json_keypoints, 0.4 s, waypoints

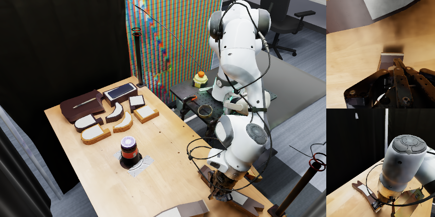R 502 480 89, 27 -7 -96, 15 99 -3, 1. Camera 882 754 940, -38 -63 -68, -85 52 0
{"arm": {"points": [469.7, 488.1, 204.4, 500.2, 469.8, 89.3, 503.4, 490.3, 88.8]}}

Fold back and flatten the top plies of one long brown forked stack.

{"arm": {"points": [466.8, 492.6, 140.6, 497.3, 476.3, 25.2, 500.2, 496.9, 24.9]}}
